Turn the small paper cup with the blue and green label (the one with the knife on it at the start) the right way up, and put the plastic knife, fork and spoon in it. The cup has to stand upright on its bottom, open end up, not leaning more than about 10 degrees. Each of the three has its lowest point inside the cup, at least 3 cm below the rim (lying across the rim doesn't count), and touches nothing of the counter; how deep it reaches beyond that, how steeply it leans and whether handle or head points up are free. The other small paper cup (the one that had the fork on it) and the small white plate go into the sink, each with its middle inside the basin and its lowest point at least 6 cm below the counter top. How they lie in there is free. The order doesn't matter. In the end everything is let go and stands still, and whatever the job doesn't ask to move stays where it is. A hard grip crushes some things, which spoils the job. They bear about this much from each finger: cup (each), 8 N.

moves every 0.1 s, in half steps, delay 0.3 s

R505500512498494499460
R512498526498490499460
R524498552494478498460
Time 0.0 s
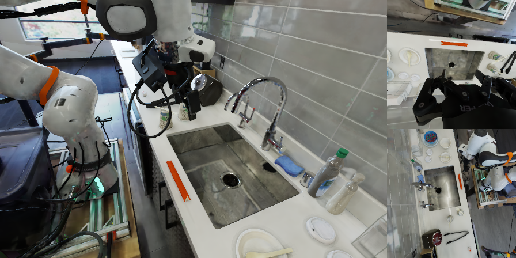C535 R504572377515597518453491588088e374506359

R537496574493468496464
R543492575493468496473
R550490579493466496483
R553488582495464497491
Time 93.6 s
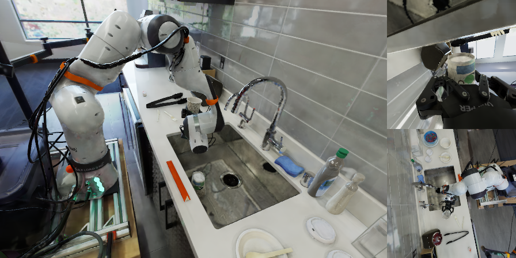C535 R512634501490495599403479489073e477526421

R502528501500502500500e498524524
R499522502
R497520503
R499518504
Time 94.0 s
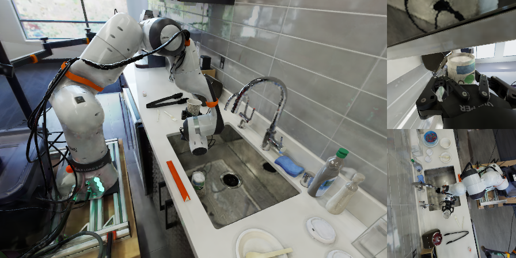C535 R512637500491495599403478490073e478529422

R501516502
R502514501e492516525
R500512500e487516528
R498510501
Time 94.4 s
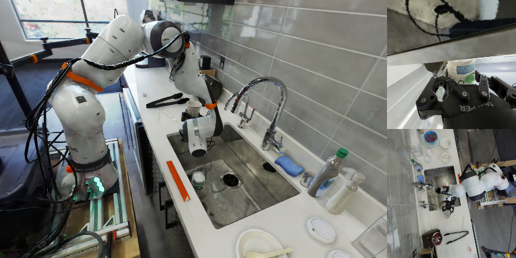C535 R512640501491495599403478490073e477531425

R495508505
R497506503499498502515
R499504502499498502515
R502502501499500504513
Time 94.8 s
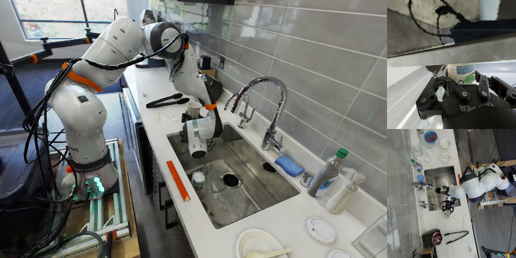C535 R512641500491495599403479490073e476533427

hold
hold
hold
hold
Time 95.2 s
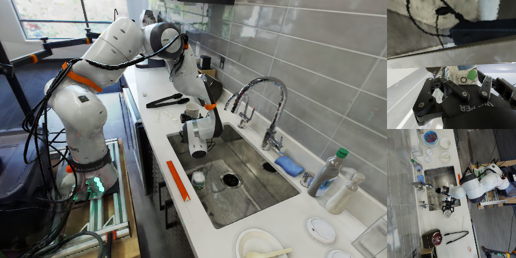C535 R512641501491495599403479490089e476533428

hold
hold
hold
hold
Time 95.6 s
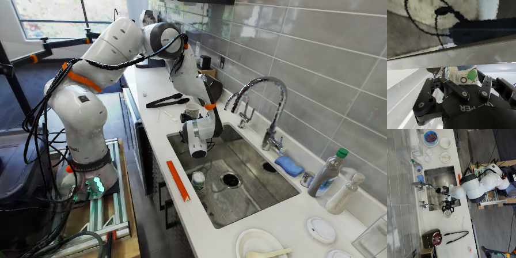C535 R512641501491495599403478490089e476533428

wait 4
R499502496
R498502491
R495500478
R494500466
R496496445e498498501
R495492431e501498498
R494478418
R491464415
R489428431497494497500
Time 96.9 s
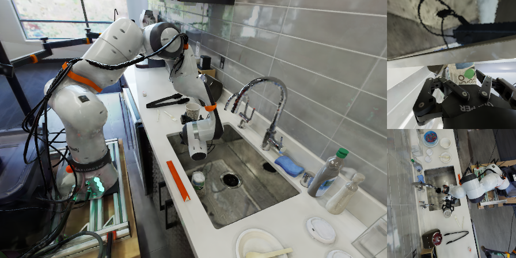C535 R513642496492495600403477492089e476533428

R488394449493496496500
R484364492481496493460
R477348525469496492460e370322429
R470346552457496491460
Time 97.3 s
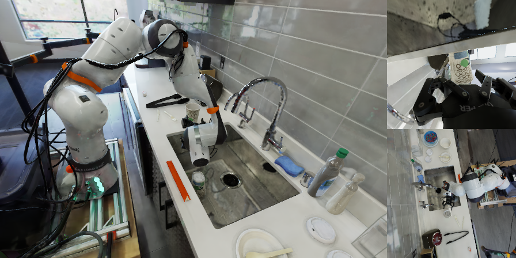C535 R515639485492497600403478492089e475530426

R463344565451496489466
R447360561449498489476
R437378550450498487485
R418418530454498488494
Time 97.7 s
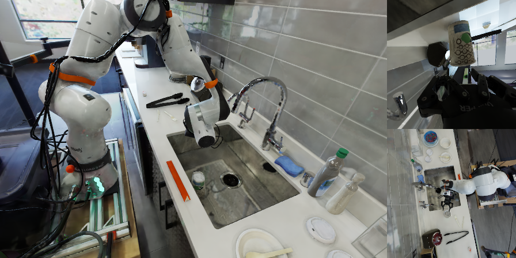C535 R517621489491512599402481493063e462512420

R405450517457498489500
R401478505463498490500
R399500499464496489500
R400512497462494488500
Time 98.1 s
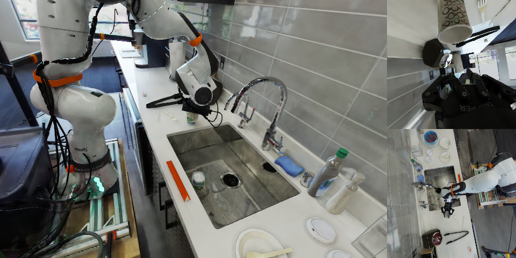C535 R510604501491536593401485497043e443495404

R411516493464494487500
R421530488464492487500
R428544481464492487500
R438552476464492487500
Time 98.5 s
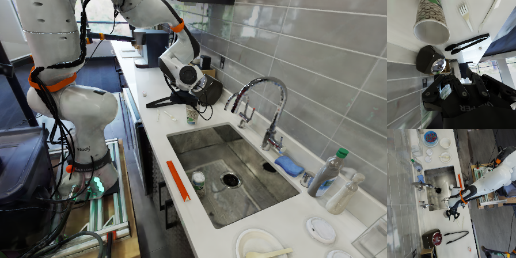C535 R495605504492553584401487499043e436491396

R441560474464492487500
R444566475464492487500
R446572476462492486500
R448576476460492486500
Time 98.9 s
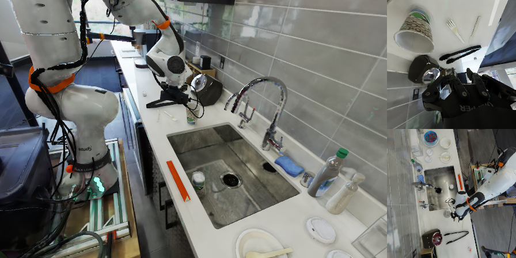C535 R483612503492567574401490498043e433490396

R448578478460492486500
R449576481462492486500
R469554486472494487500
R476548488474494487500
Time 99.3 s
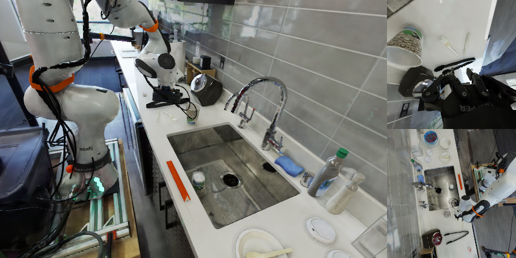C535 R473622500492579561400492497043e431491400

R483542487478494488500
R482538489479494486500
R484534490481494487500
R486528492485494488500
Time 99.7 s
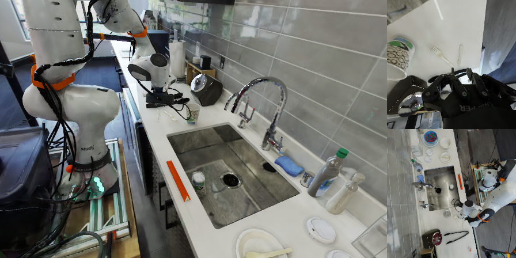C535 R466632499493587549400494496043e428493407

R489522493487494488500
R495516495490496489500
R497512495490496489500
R497512495492496492500
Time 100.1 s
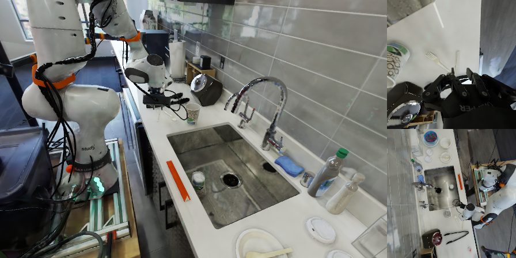C535 R462638497494591541400495495043e427494411

R497510495492494492500
R497510495492494490500
R501506496494494490500
R505502497496496491500
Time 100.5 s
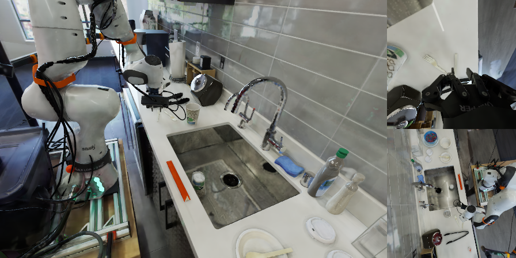C535 R460640497494593537400496495043e426495413

R507498498498496491500
R509496498498496491500
R511494499500496492500
R511494499500494492500
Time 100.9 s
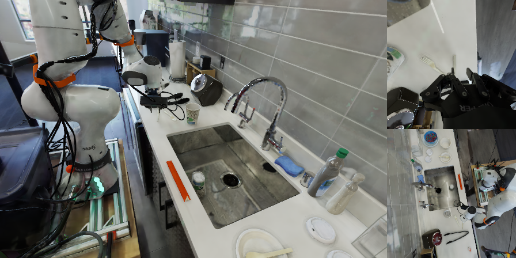C535 R458642496495594534400496495043e425496415

R506496500500496494500
hold
hold
hold
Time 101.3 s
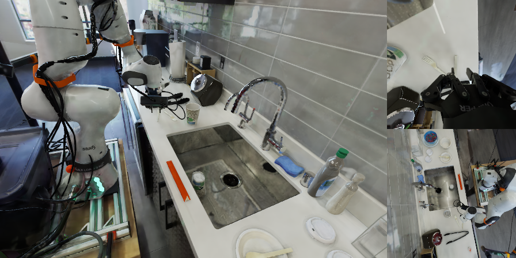C535 R459642496497594534400499494043e425496415

hold
hold
hold
R506508500501498502500
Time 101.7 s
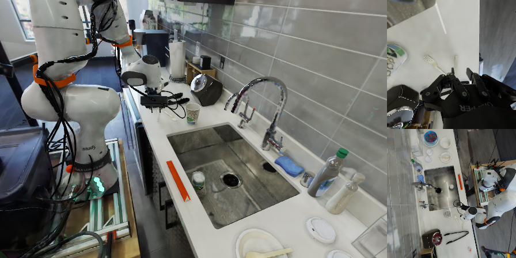C535 R459642496498594533400500492043e425496415

R511520499501494502500
R513536499502492501500
R512548503501492502500
R510552511499494502500
R506550516501494502500
R503544519
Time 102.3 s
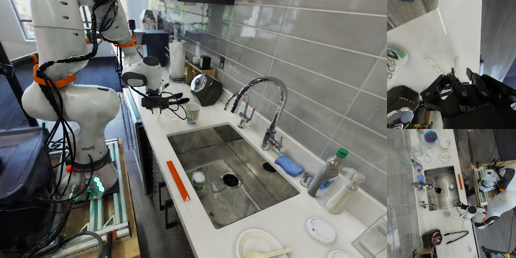C535 R461644495498594534400501491043e426496416

R501538521
R501532521
R498526522
R499524520
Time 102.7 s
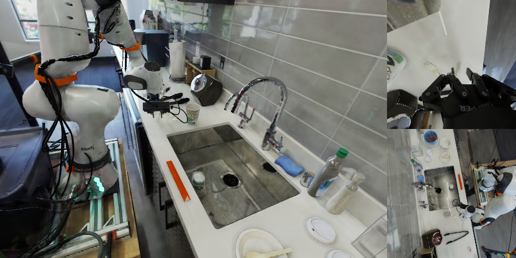C535 R462649494498595532401502489043e426499421

R499524520
R499522520
R499520520
R497516520
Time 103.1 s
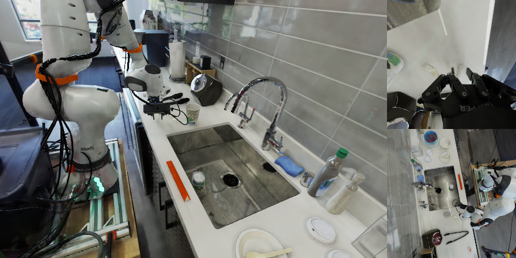C535 R462652494498595532401502489043e426501424

R497512518
R497510518503498505500
R497508518503498505500
R497508518503498505460
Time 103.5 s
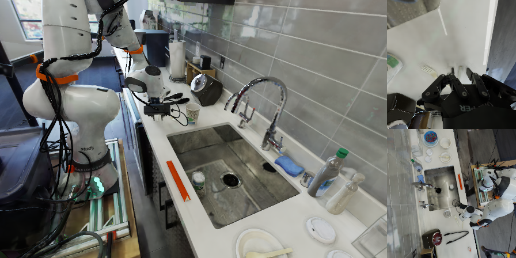C535 R462654494498595532401502489043e426502425

R500506515503498503460
R502506509502500501460
R501504504502500501470
R499502502500500500479
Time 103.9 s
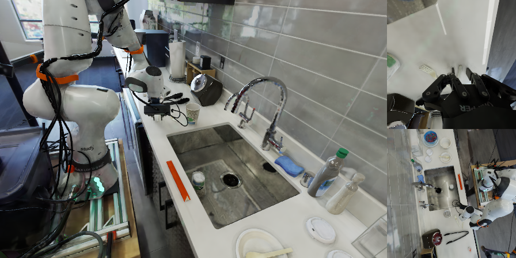C535 R461654495496594533401500488036e426502426

R500500500500500500488
R498498499500500500493
R499498498500500500493
R499498498500500500493
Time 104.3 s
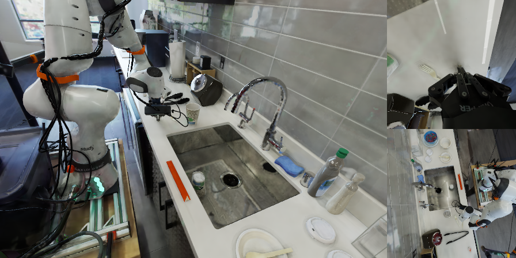C535 R462655496496594534401500488008e427503427

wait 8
R499486498
R499474498
R511440499503502503493
R521410499509506504493
R546384497520514511493
R563370496529520516493
R580364494536522522493
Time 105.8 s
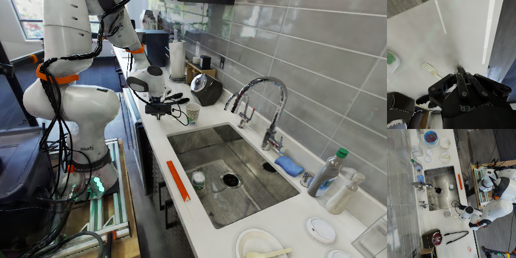C535 R463652497496594534401500488008e427502424

R590364494540524523493
R594366495543524524493
R592368497543524524493
R589372498543522526493
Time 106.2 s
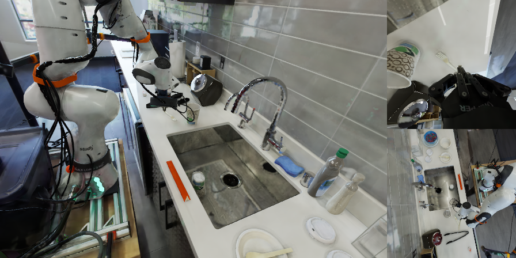C535 R473636499495588547400495498008e430495412

R589374500541520525493
R592374503541520527493
R595374508541520527493
R595380510540520529493
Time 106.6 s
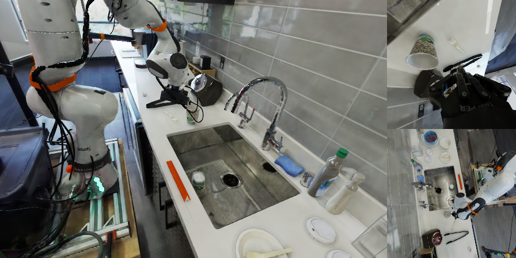C535 R489617498492575565402482508008e434491399

R595384510538520530493
R576410509528516526493
R558434507520512520493
R531464508505528551493
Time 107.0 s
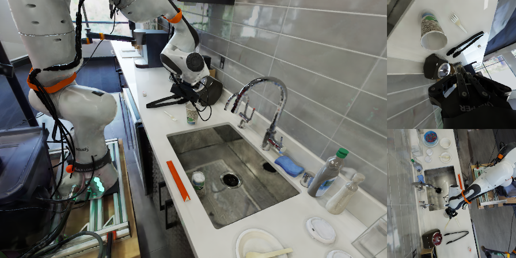C535 R503599499490558581406467512008e436490390

R514486508495544583493
R504498507490558611493
R505502505487564623493
R505504505486566626493
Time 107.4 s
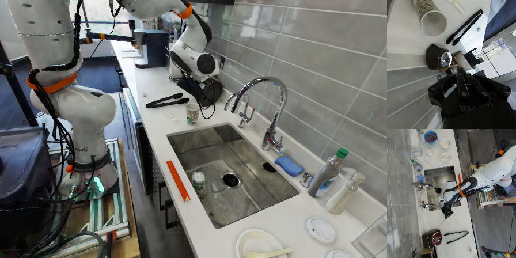C535 R511588499491547588415450518008e437490389

R503504505485566628493
R503504505485568630493
R503504505485568630493
R503504503484568632493
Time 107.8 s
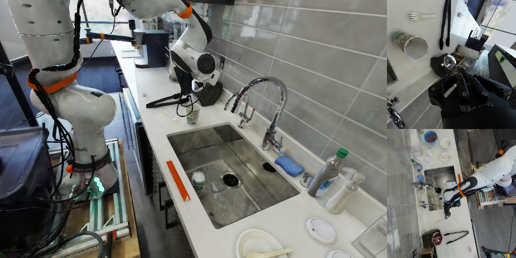C535 R512588499491547588466415541008e437490389

R503506503482568632493
R503506503482568632493
R501506502482568632493
R501506502482568632493
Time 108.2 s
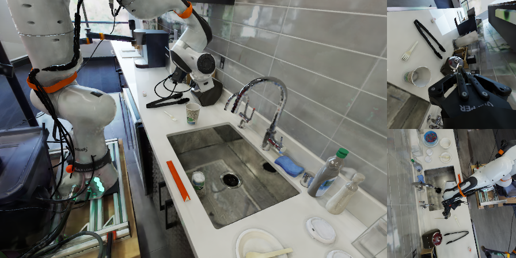C535 R512588499491546588539420546008e437490389

R501506504482568632493
R501506504486548594493
R501504504492526556493
R501506502492512529493
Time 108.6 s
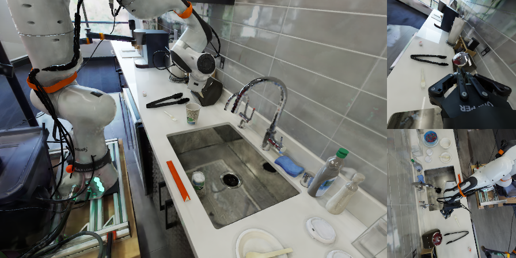C535 R512588499491546588591468526008e437490389

R501506502495506517493
R501506502495504511493
R501506502496502507493
R501506502497500505493
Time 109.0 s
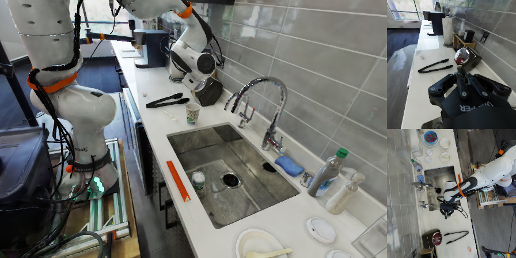C535 R512588499491546588599496512008e437490389

R501506502
R502506501
R502504501
hold
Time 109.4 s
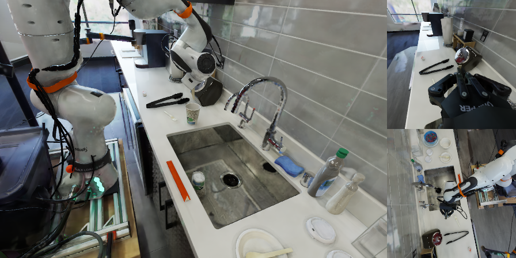C535 R512588500491546588599500510008e437490389

hold
hold
hold
hold
